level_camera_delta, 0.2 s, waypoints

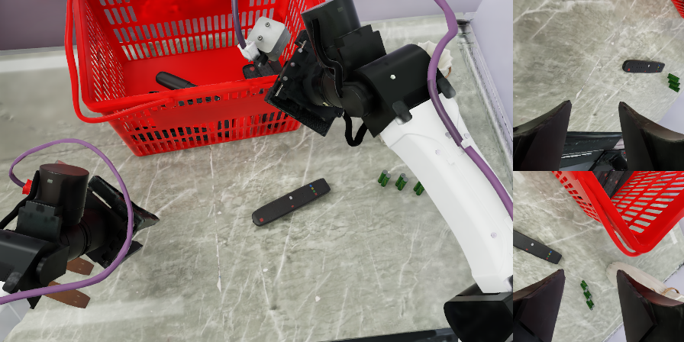R 82 590 417, -32 76 56, 47 -39 79, 56. L -186 712 249, 23 82 52, 60 -54 59, 54. Camera 870, 0 90 44, 100 0 0

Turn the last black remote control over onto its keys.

R507565458482471468501 L505489510508499498499
